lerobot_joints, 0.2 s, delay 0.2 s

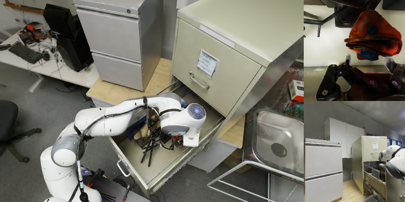R joints -145 -36 91 -99 40 101 55, 508 -349 218, 9 0 -100, 90 -42 8, 79. Camera 98 -350 1105, 52 25 -81, 43 -90 -1
{"j1.pos": -145.2, "j2.pos": -35.7, "j3.pos": 91.4, "j4.pos": -99.5, "j5.pos": 40.4, "j6.pos": 101.3, "j7.pos": 54.6, "grip.pos": 100}

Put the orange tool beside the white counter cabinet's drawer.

{"j1.pos": -144.3, "j2.pos": -35.5, "j3.pos": 91.0, "j4.pos": -100.0, "j5.pos": 40.4, "j6.pos": 101.7, "j7.pos": 54.7, "grip.pos": 100}
